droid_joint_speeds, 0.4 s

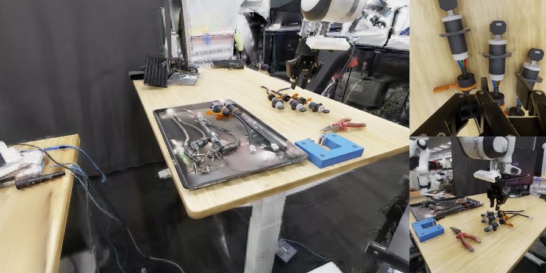R joints -43 34 17 -100 -5 134 4, 605 -292 88, 6 7 -100, 50 86 9, 40. Camera 206 534 346, 66 -58 -48, -67 -74 -3

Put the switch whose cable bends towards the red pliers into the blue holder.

[0.00, 0.06, -0.01, 0.02, -0.01, 0.02, 0.01, 0.55]
